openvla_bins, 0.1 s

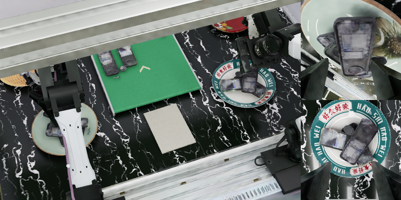R 309 -102 1423, -18 8 98, 94 -27 20, 64. L -263 51 1405, -18 85 49, 50 -35 79, 68. Camera 1198, 0 -61 -80

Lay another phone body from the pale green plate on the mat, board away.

128 128 128 128 128 128 187 129 128 127 127 129 127 201
